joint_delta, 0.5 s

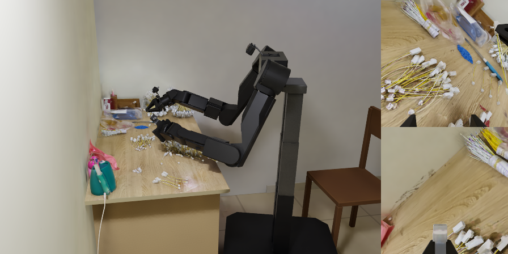R joints -33 2 1 -76 -38 -16 46, 645 -174 167, 86 28 -44, -6 -79 -61, 7. L joints 24 -12 -24 80 57 -9 -32, 547 39 135, 67 -70 -23, -49 -65 58, 39. Camera 123 1777 798, 13 -93 -34, -99 -14 0

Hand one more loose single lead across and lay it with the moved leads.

R483476513557459601442493 L552570493382512440577501
